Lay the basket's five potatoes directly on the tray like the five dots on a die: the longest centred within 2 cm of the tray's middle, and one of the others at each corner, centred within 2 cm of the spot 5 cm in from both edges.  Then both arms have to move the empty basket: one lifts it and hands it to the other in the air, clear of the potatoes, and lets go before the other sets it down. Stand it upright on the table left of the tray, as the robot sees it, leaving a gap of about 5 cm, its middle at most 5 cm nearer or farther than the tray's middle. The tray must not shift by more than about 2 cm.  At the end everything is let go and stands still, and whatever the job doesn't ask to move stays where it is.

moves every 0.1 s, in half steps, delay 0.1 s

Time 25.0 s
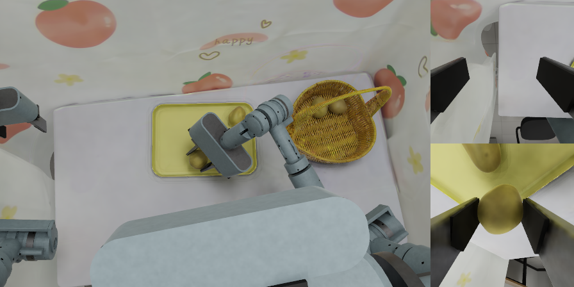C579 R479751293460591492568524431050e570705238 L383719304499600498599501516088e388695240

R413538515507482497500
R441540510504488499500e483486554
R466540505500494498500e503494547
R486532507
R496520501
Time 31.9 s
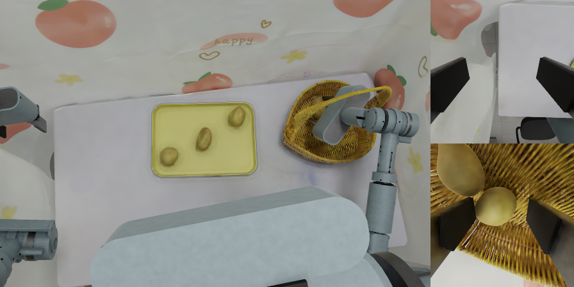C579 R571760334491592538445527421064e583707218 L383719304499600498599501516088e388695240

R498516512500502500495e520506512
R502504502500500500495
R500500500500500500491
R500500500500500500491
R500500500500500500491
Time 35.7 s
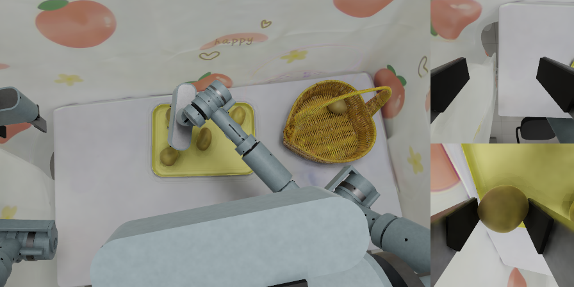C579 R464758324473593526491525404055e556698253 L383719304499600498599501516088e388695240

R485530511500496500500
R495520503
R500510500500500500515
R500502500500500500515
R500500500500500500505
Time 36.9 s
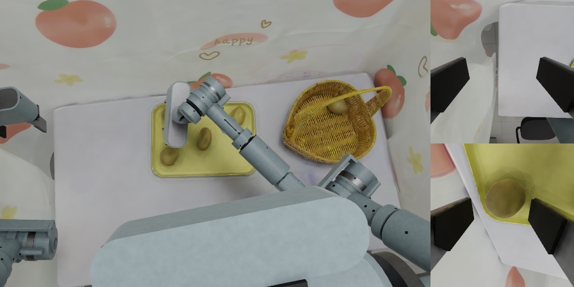C579 R464754324473593525492524403070e557697257 L383719304499600498599501516088e388695240

R516438499
R522460500
R516482501
R504496503
hold
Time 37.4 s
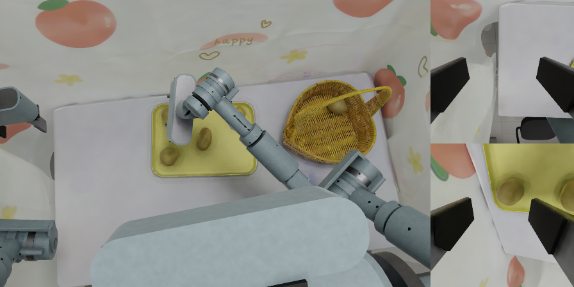C579 R467744324473592527492526404070e559697259 L383719304499600498599501516088e388695240

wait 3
R504500499e503502496
R515500495501496496500e506506491
R527500489504490493500e509510484
R540500484504484491500e513514474
R555502480504480489500e519516467
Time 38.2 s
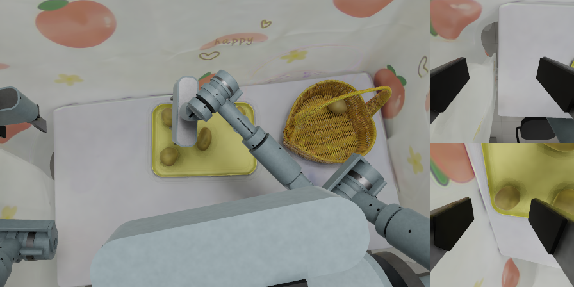C579 R472744322475593526501527404070e561699256 L383719304499600498599501516088e388695240

R568500477505478485500e522520462
R582502470504476482500e523520456
R591500465502476480500e524520450
R602500461502474478500e528518444
R608498459500472478500e530518441
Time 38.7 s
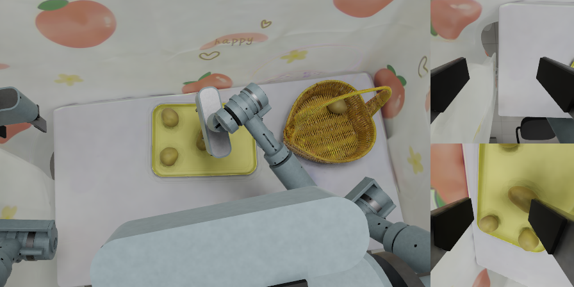C579 R495743314486596525530528409070e568704244 L383719304499600498599501516088e388695240

R618498452498474477500e533516439
R619494446497474477500e533514437
R620494443495474476500e531510437
R616490442494474478500e531508439
R615490435492476478500e531504439
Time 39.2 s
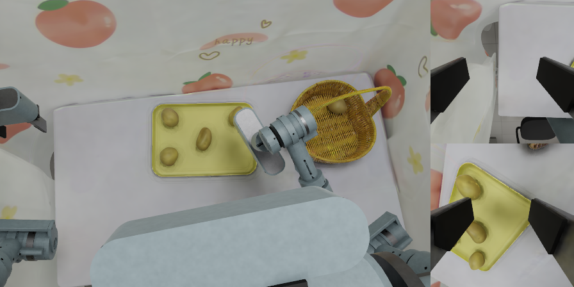C579 R527742300501598520558515420070e576707228 L383719304499600498599501516088e388695240

R609486436490480480500e528502442
R596486440489482482500e524500450
R589484442491484484500e526498452
R574486446490486488500e523498458
R560488457492488490500e519498467
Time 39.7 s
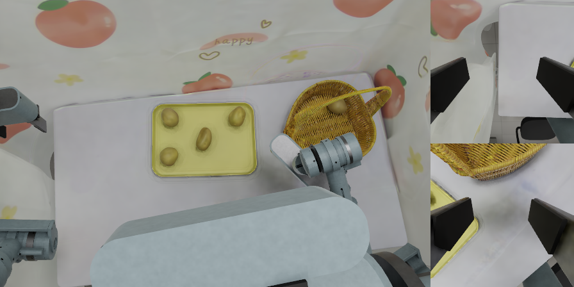C579 R552738284515598512573498431070e582708215 L383719304499600498599501516088e388695240

R543490470495492493500e513498476
R524494480e507498485
R510498492e501500494
hold
hold
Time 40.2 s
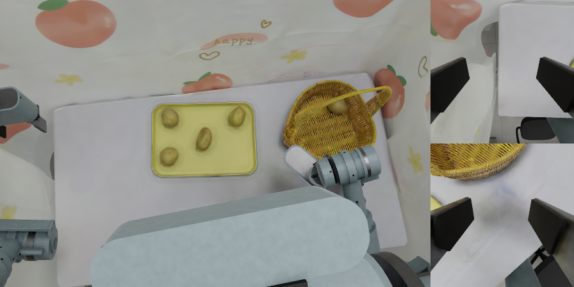C579 R558736280517598511575494434070e586707212 L383719304499600498599501516088e388695240

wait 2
R522506525495502503495
R543512549493504505495
R570520575498508510491
R589528593501512515491
R585534586511512515491
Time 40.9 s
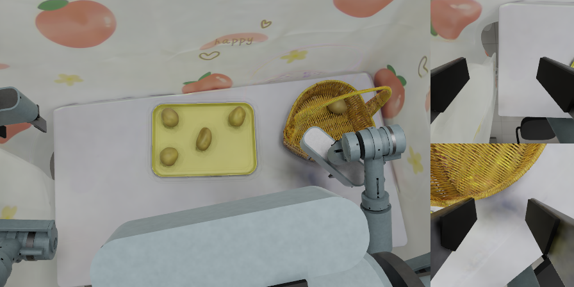C579 R572740294511599508572498430060e590708216 L383719304499600498599501516088e388695240

R576538579522512513491e561500482
R559542563524514505491e553496462
R548546557525514497491
R526544554524508491500
R512540553522504484500
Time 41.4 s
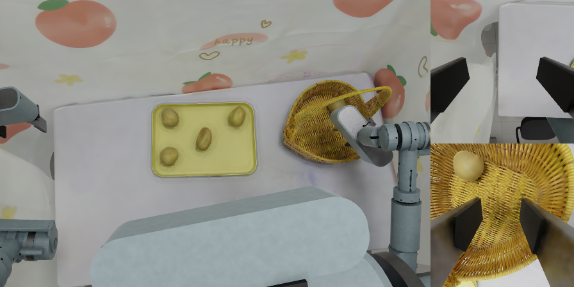C579 R586751314510595530564517425046e600708213 L383719304499600498599501516088e388695240

R500522529510500490500
R499504504
hold
hold
hold
R493504523504496489508
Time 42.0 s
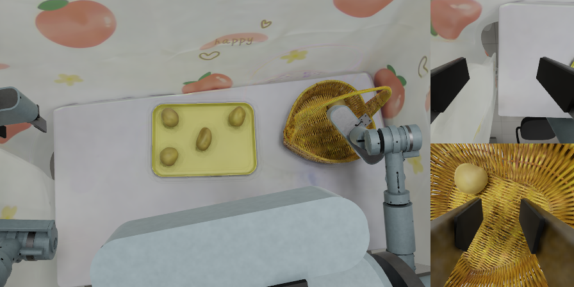C579 R586754317515593534565517426046e601708212 L383719304499600498599501516088e388695240

R487506544510492480508
R487512553511492478509
R489518555509492477507
R494522552508492481506
R498526549507494483500
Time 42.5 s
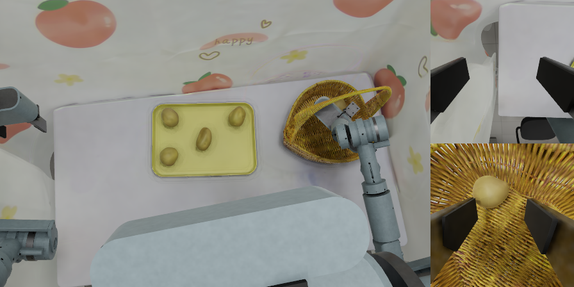C579 R584758330529585544573510432062e599709219 L383719304499600498599501516088e388695240

R505530536504496489500
R507528526501498494500
R508516512500500498495
R501504504500500500495
R500500500500500500491
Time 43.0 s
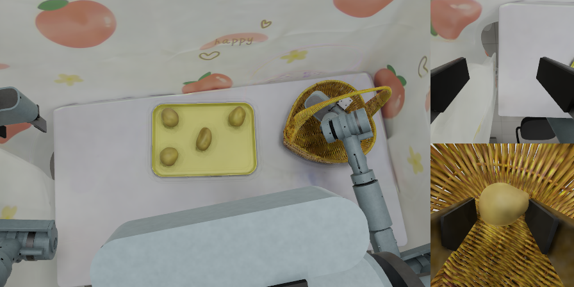C579 R585763336533582546574507433060e599710223 L383719304499600498599501516088e388695240

R500500500500500500491
R500500500500500500491
R500500500500500500491
R500500500500500500491
R500500500500500500495
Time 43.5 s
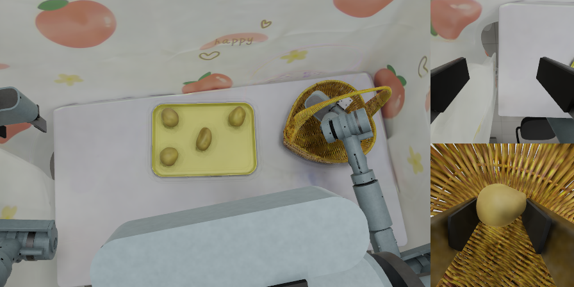C579 R585763336533582546574507433053e599710223 L383719304499600498599501516088e388695240

R500500500500500500495
R500500500500500500495
R500500500500500500505
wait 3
R503484474
R508470451
R506456422
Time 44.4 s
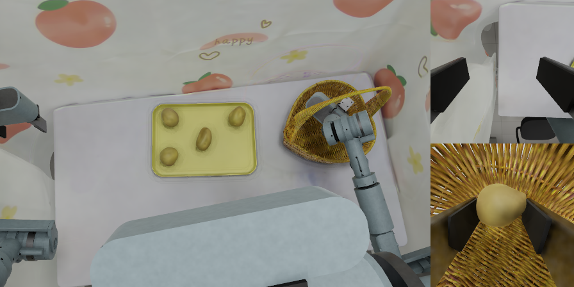C579 R586760332533582546574507433053e600709218 L383719304499600498599501516088e388695240

R502442400
R482436396498496498500
R465434401499494496500
R441442419497492495500
R420448433496490497500
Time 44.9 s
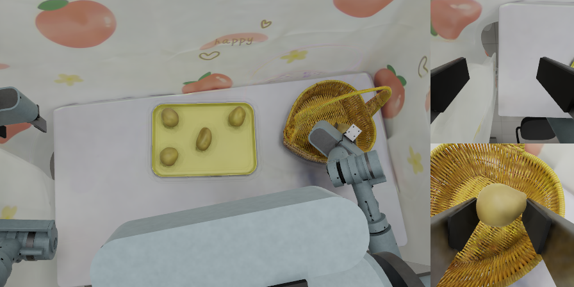C579 R580744306535582545577503436053e599706202 L383719304499600498599501516088e388695240

R397460445498484500500
R385472454498478500500
R376492467498470502500
R372508478498466502500
R375528491499462504500
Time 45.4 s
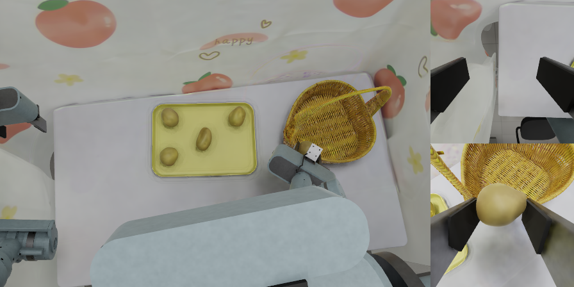C579 R550739295524583550589502455053e590705199 L383719304499600498599501516088e388695240

R380540500499460504500e508514532
R387550502500460502500e514516542
R390556510503458505500
R411562508504466503500
R433564507502476500500
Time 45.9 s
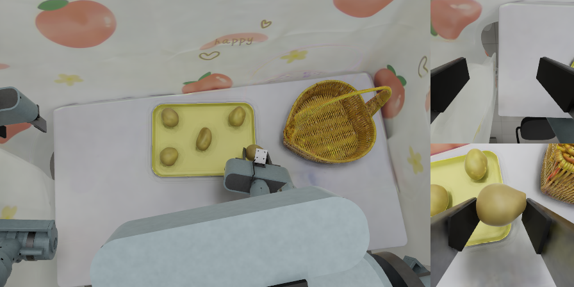C579 R519753296500583556599507490053e591707206 L383719304499600498599501516088e388695240

R458554506502484502500
R477546503500490500500
R492534500
R496520501
R500510500500500500515
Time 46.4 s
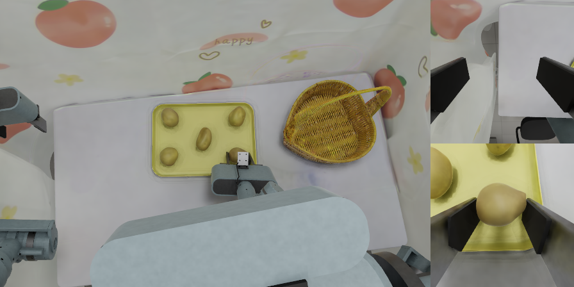C579 R513763297495583556600507499053e592708210 L383719304499600498599501516088e388695240

R500502500500500500515
R500500500500500502505
hold
hold
hold
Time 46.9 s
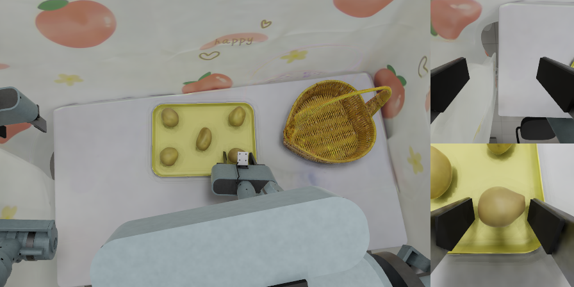C579 R513764298495583556600507499068e592708209 L383719304499600498599501516088e388695240

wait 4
R506482493500504500500
R509462487500506500500
R526450483495518505500
R542446482490530508500
R565446482487546512500
R585446482484560517500
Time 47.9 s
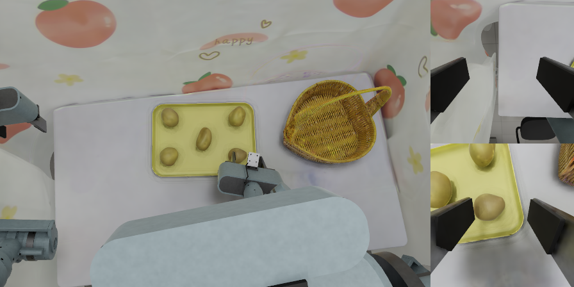C579 R523751294503586551596512475068e589706204 L383719304499600498599501516088e388695240

R591456486484566519495e474486476
R586466489486568518495e478492489
R583472494491568516494
R578480497493566517495
R575494501491568516494
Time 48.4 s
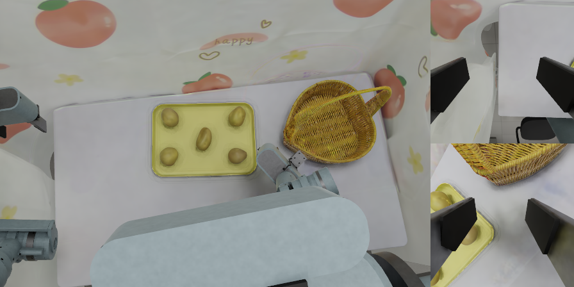C579 R546742291515593534558520421061e581703199 L383719304499600498599501516088e388695240

R569502504493568515495e486506528
R558508508493564513494e502514539
R556514517496558511495
R540518512496546509495
R531518506494536507495e512512531
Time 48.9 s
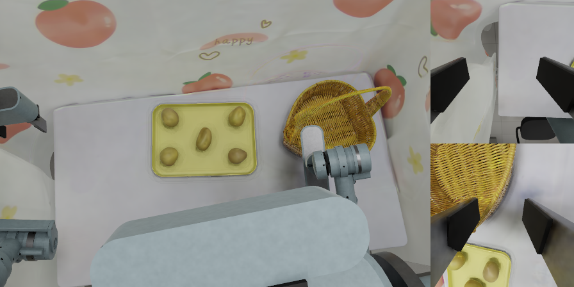C579 R562745293520596519504518402052e577703203 L383719304499600498599501516088e388695240

R515510505497518504500e523514527
R509502508
hold
hold
R513504505499514504500
R529508510499528506500
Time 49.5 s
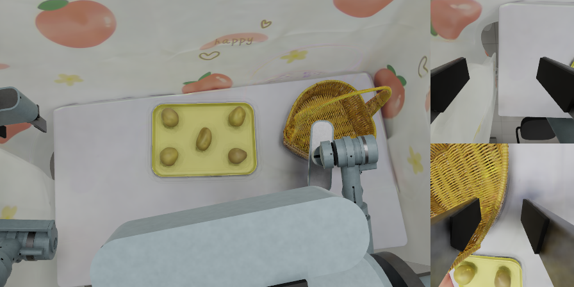C579 R565746294518597515492517402050e579705207 L383719304499600498599501516088e388695240

R529526510499530506494e520510520
R521542508497526505494e533512521
R519548508497514504490
R509548506498506502492
R506528499498504500488
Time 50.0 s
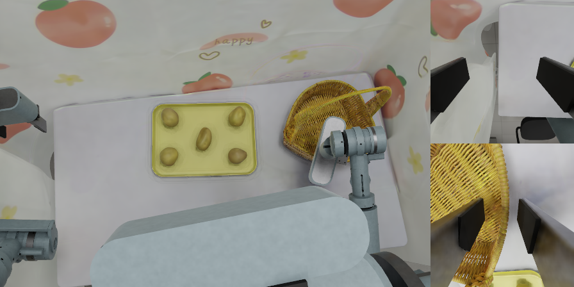C579 R570757296517598509472514405036e582706209 L383719304499600498599501516088e388695240

R502506498500502500488e513504505
R500500500500500500488e513504507
R500500502500498500488
R500500502500500500488
R500500500500500500489
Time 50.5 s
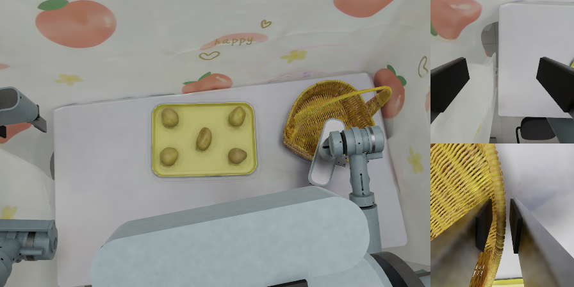C579 R570758295517598509472513405016e583706209 L383719304499600498599501516088e388695240

R500500500500500500491
R500500500500500500493
R500500500500500500495
hold
hold
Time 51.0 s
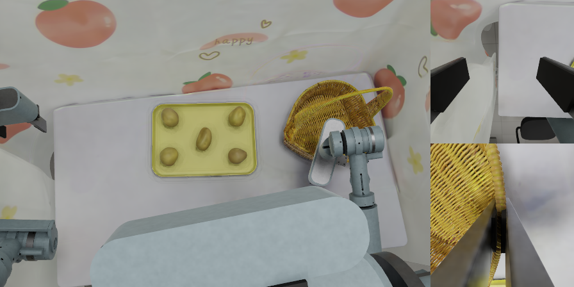C579 R570758295517598509472513405003e583706210 L383719304499600498599501516088e389695240

hold
hold
R500500500500500500504
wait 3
R496476499500496500500 L520498502502498500500
R490452498500492500500 L540496504502496498500
R462426496502472500500 L568494506505492497495
R438410492502454500500e509512547 L586492509507490497495
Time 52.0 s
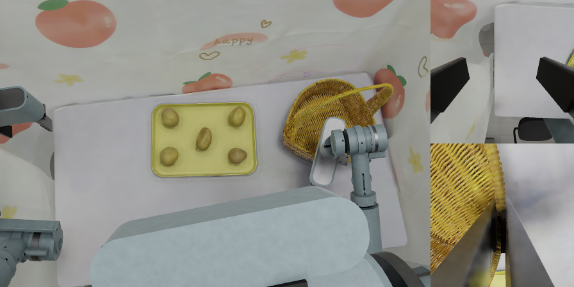C579 R567749294517598510481513403003e583707213 L391718305499600500598501520085e394696240

R420418490500438500500e514514560 L594494509507490497494
R411426496502426500500 L603492506509488496495
R406444499502424500500 L605492505509488496494
R407460504502424500500 L606494503509488498495
R406480510502424500500 L604496501509486498493
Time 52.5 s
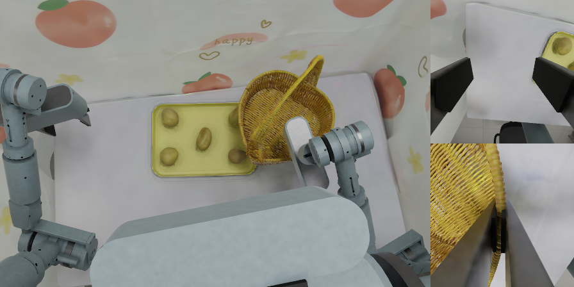C579 R543732292506598517546512412003e583709228 L417716307502600507595496532076e411699240

R403490517502424500500 L602496498511486498494
R400500529500430500500e488494581 L599502493510486500491e535510480
R398506543500434500500e482490588 L596506491510484500493e521510478
R411506547500442500500 L585512484512486502491
R427510540500454500500 L573516482512484502492
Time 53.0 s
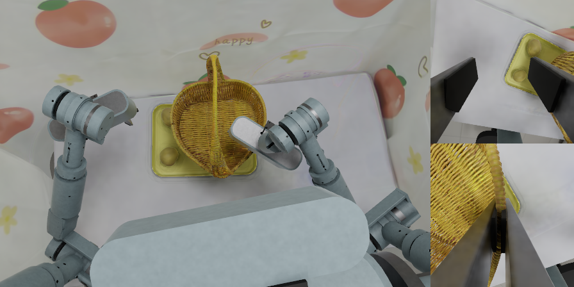C579 R517732300494598517590513459003e579707245 L443717305499598518589492545061e422702235

R442508535502468500500 L557520479510488502492e500514469
R458506528500476500500 L543522480508490502494e482512476
R479502514500488500500 L516514489
R493500505 L505506495
hold
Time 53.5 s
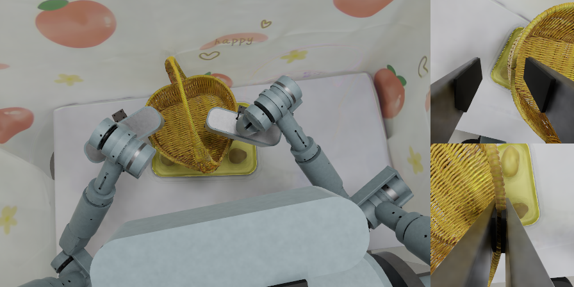C579 R508733306490598516596513476003e576705254 L452720302497597524585490552054e424705228

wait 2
L512516502502500498495
L526532503505500497495
L522546500502500498490
L514556501502500498491e468510477
L505552503500500500493e462508484
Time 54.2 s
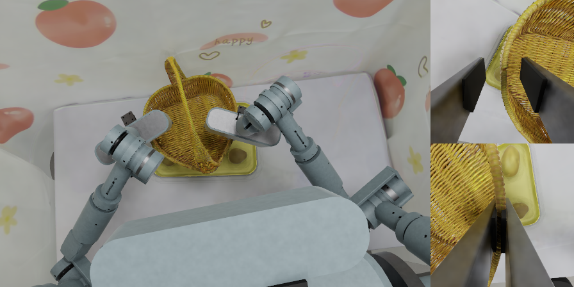C579 R508733306490598516596513476003e576705254 L457729304499596528585486552042e423706225

L499542506500500502495
L499520504500498500488
L498506498500500500488
L498500500500500500488
L500500500500500500488
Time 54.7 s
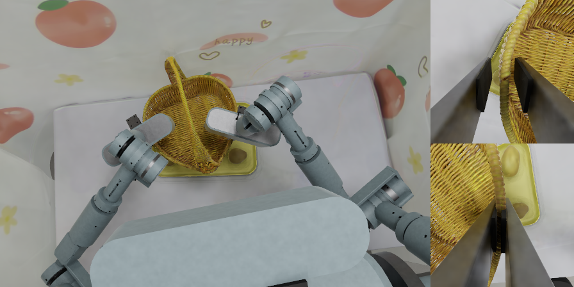C579 R508733306490598516596513476003e576705254 L456734304498596527585487551021e419707222

L500500500500500500488
L500500500500500500490
L500500500500500500493
L500500500500500500495
L500500500500500500495
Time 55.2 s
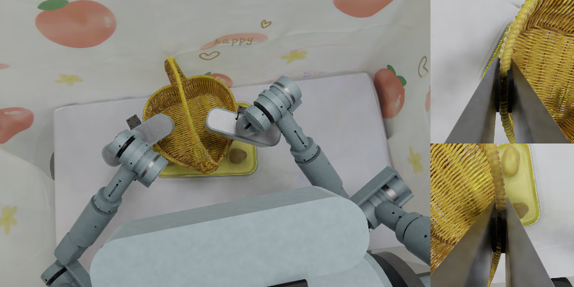C579 R508733306490598516596513476003e576705254 L457734304499596527585487551005e419707222

hold
hold
hold
L500500500500500500504
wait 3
R500500500500500500536
R500500500500500500536
R500500500500500500521
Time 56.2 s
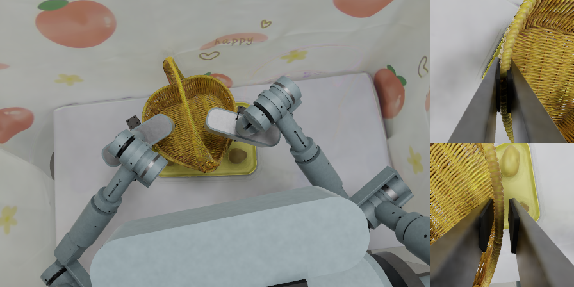C579 R508733306490598516596513476038e575705254 L456735304498596527585487551004e419707222

hold
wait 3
R507466495
R514434491
R520432492 L496498481500486500500
R530440492 L489494463500470500500
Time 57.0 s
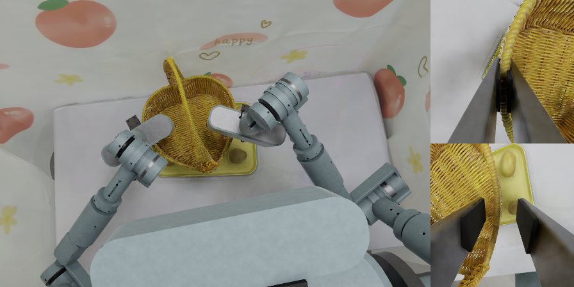C579 R511723304490598516596513476038e575704257 L455734303497596527582487555004e420708220

R551452490 L483490442500452500500
R570460488e535504519 L476488426500438500500e537508448
R568476487e542508513 L470490425500430500500e539506449
R559492491 L463492429500428500500
R533500497 L457496442498426500500
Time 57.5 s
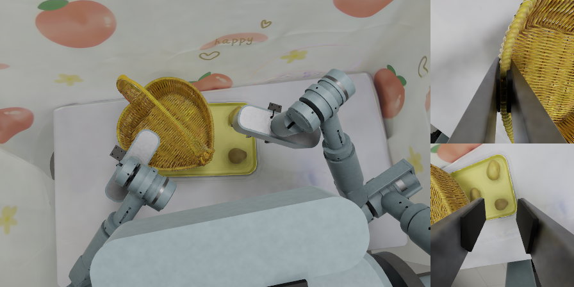C579 R525714301490598516596514476038e579704260 L447731285482596521538487592004e429709210

R508500500 L452500456498426500500
L442508466500424502500
L438516473498428502500e500500500
L430534482498430500500e478504506
L422548492500436502500
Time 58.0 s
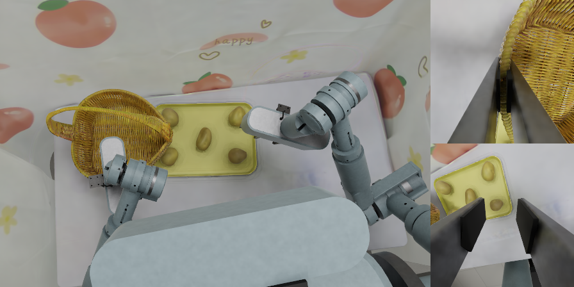C579 R527714301490598516596514476038e582705260 L432735276473596503469489595004e435709204

L430558492498446502500
L442564494498456500500e467506493
L462556496500472500500e452510494
L470546498500484502500
L488526498498492500500
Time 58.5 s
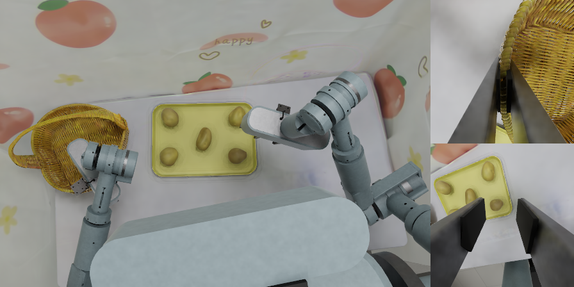C579 R527714301490598516596514476038e582705260 L419750275473596493439489578004e429710202

L496506497e487502502
Le485502501
hold
hold
hold
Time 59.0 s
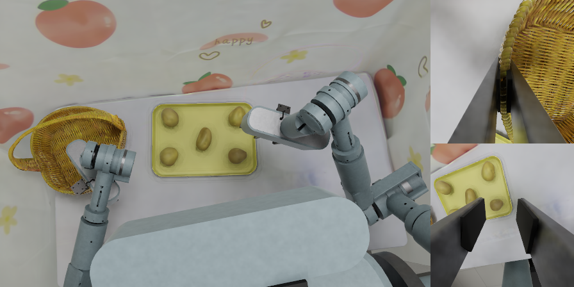C579 R527714301490598516596514476038e582705260 L418752275474596492438490578004e426710202

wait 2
L498504500
L496508499
L494518499e464504497
L492526498e456506495
L490522498
L496516497
L500508500500500500535
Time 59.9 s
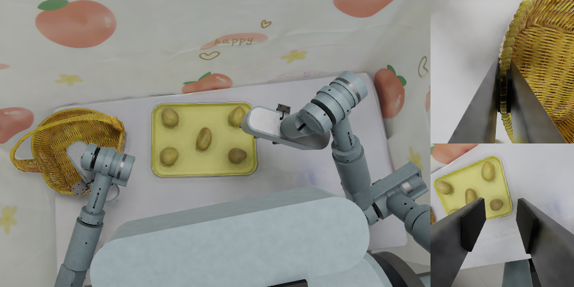C579 R527714301490598516596514476038e582705260 L417756275474596492438489578004e421711201

L500502500500500500535e490500500
L500500498500502500520e490500500
hold
hold
hold
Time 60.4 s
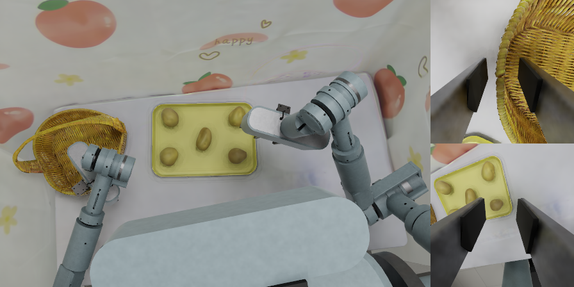C579 R527714301490598516596514476038e582705260 L417757275474596493438489578039e421711202

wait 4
L512456500
L524412501
L533416498
L533436486
L518466489e502498511
L506492499e491500506
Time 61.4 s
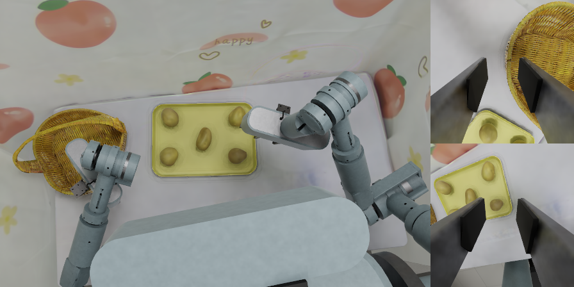C579 R527714301490598516596514476038e582705260 L423739272474596493438489578039e425710207

hold
hold
hold
hold
hold
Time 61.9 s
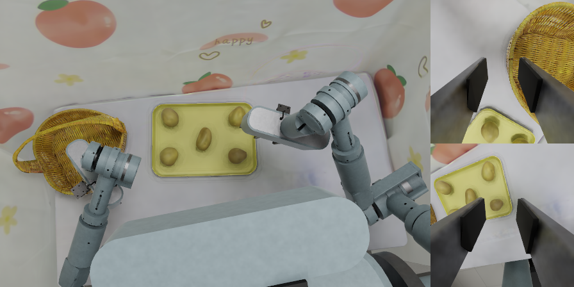C579 R527714301490598516596514476038e582705260 L423739272474596493438489578039e424710207

hold
hold
hold
hold
hold
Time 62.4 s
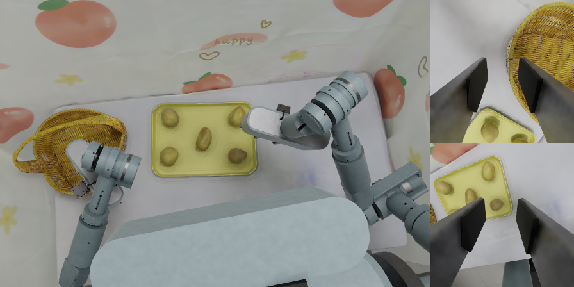C579 R527714301490598516596514476038e582705260 L423739272474596493438489578039e424710207

hold
hold
hold
hold
hold
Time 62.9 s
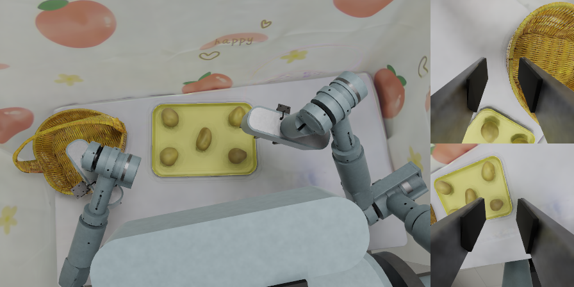C579 R527714301490598516596514476038e582705260 L423739272474596493438489578039e424710207

done
